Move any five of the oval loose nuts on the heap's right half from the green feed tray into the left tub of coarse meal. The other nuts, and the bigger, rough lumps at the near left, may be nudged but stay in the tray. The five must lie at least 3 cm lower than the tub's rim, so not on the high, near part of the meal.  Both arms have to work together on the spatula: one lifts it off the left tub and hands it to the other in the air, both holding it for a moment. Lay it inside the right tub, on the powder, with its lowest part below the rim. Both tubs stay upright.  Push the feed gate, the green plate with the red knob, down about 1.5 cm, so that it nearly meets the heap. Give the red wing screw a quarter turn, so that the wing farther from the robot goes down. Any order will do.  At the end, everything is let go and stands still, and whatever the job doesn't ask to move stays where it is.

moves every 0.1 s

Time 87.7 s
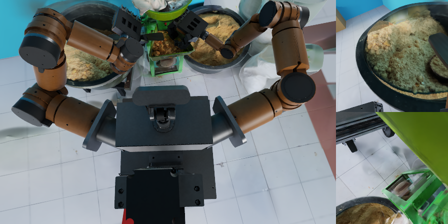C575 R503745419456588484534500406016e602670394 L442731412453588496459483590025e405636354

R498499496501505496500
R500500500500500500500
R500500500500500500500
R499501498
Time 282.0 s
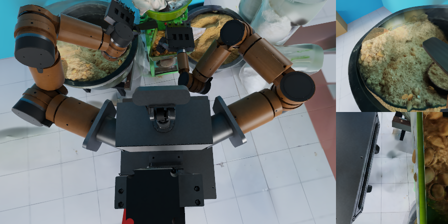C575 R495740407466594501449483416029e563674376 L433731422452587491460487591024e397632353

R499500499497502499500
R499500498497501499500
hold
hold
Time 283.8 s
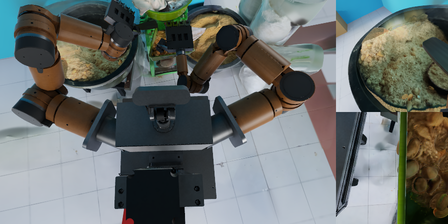C575 R495740413471594517449500414029e560677373 L433731422452587491460487591024e397632353

R501502502501501500500
R501502503e500508503
R500502502501500501500e502507504
R501502502
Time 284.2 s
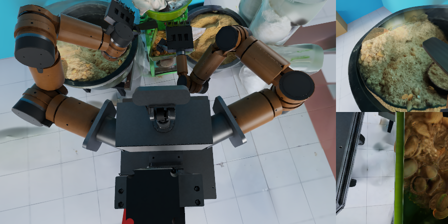C575 R496740414470594518448500414029e560679374 L433731422452587491460487591024e397632353

R501502502
R500502502
R500502501
R500502501500500501500
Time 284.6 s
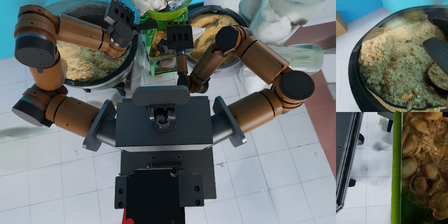C575 R496741414470594518448500414029e560680374 L433731422452587491460487591024e397632353

R500502501
R501502501
R500502501500500501500
R500502501499501502500
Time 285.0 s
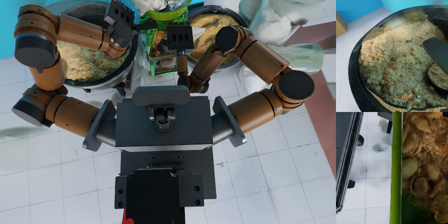C575 R496742415468593518448499414029e560681375 L433731422452587491460487591024e397632353

R501502500498501502500
R500502500498500502500
R500502500498500502500
hold
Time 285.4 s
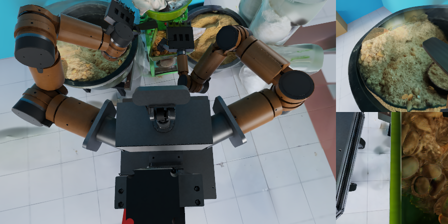C575 R496743415466593516448495415029e561681376 L433731422452587491460487591024e397632353

hold
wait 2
R500500498500501501500
R500500497
R500500497500501501500
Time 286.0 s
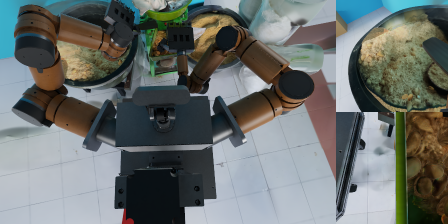C575 R496743414465592516447495415030e561682375 L433731422452587491460487591024e397632353

R500500497
R499500497499500501500
R500499497499500502500
R500499498
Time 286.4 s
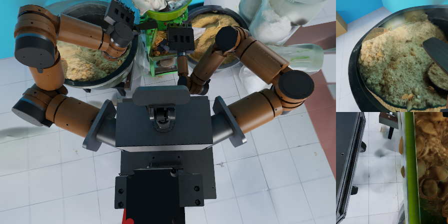C575 R496742413463592516447493416029e560682375 L433731422452587491460487591024e397632353

R500500498
R500499498500501500500
R500499498
R499499497
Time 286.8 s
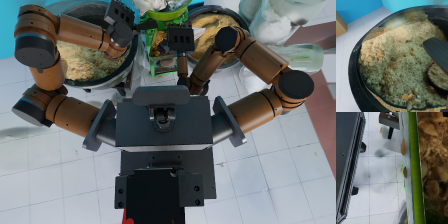C575 R496742412463592516446493416029e560682375 L433731422452587491460487591024e397632353

R499498496499501500500
R499497496
R499497496499501500500
R500499498e498494496
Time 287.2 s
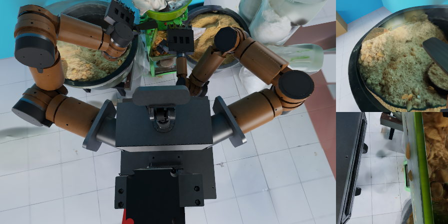C575 R496741410464592515445492417029e559682374 L433731422452587491460487591024e397632353

Re498495497
hold
hold
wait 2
R501500501500499500500 L500500499
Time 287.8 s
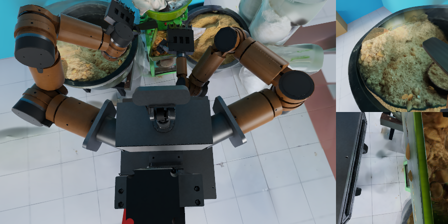C575 R496741410463592515444491417029e559680373 L433731422452587491460487591024e397632353

R503500501499495498500 L500500498
R504500501498493496500 L499500498499501500500e491502509
R507500503498491495500 L499500497e489501510
R509500503498490495500 L500501497499501499500
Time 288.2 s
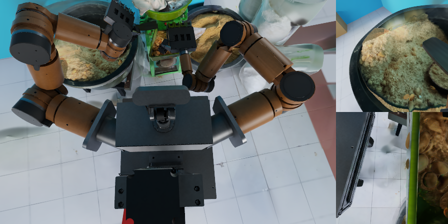C575 R497742410467594509453492412029e564675377 L433730421452587491460488591024e395632356

R507499503498494497500 L500500498
R506500502497495497500 L499500498499501500500
R506501502497493496500 L499500498
R507500502497493497500 L500500498500501499500
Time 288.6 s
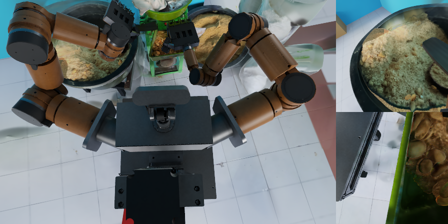C575 R500742411473596501464490407029e572669381 L432731420453588491462489592024e393631356

R505500501498497499500
R504501502498497498500 L499500499
R504502501496494497500 L499500498499500500500
R505500502496495498500
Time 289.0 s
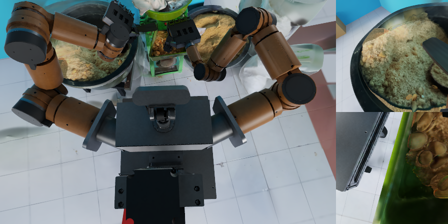C575 R501743412476597494470487405029e577665383 L432731419453588491462490592024e393631356

R505500501497496498500 L500500499
R503500501498497498500 L500500499500501500500
R503501501498497498500
R503501500497496498500 L500500499
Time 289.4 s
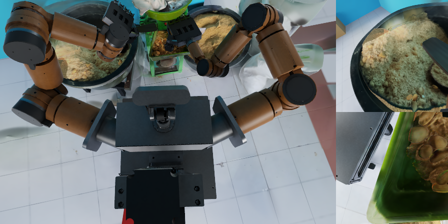C575 R503743412480597490475485404029e582662385 L432731419453588491463490592024e392631356

R503501500497497498500
R503500501498497499500 L499500499
R503500500498497499500 L499500499499501500500
R504501501498498498500
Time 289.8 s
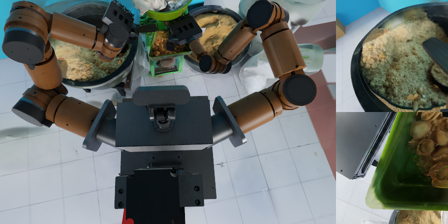C575 R504744412484598485479482404029e587660386 L432731419453588491464490593024e392631356

R502501500498497499500
R501500500e504491497
R503500500498498499500e503489495 L500500499
R503500500498497498500
